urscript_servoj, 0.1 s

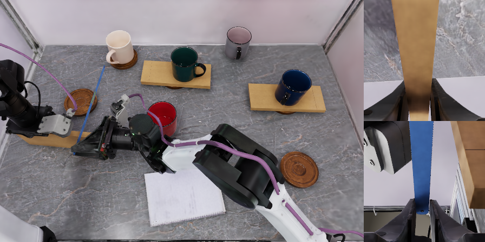R joints 55 141 84 57 -29 90, 256 266 125, 10 100 1, 0 1 -100, 12. L joints 15 103 77 -63 0 110, 322 425 84, 2 2 -100, -99 10 -1, 16. Camera 1 -5 718, 49 0 -87, 0 -100 -1
servoj([0.9595, 2.4542, 1.4734, 0.9932, -0.5103, 1.5648]) # right
rq_move(220) # right
servoj([0.2646, 1.7972, 1.3354, -1.1057, 0.0061, 1.9231]) # left
rq_move(206) # left

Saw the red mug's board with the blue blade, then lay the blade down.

servoj([0.9643, 2.4778, 1.4427, 1.0141, -0.4879, 1.5630]) # right
rq_move(255) # right
servoj([0.2631, 1.8016, 1.3146, -1.0953, -0.0129, 1.9130]) # left
rq_move(255) # left
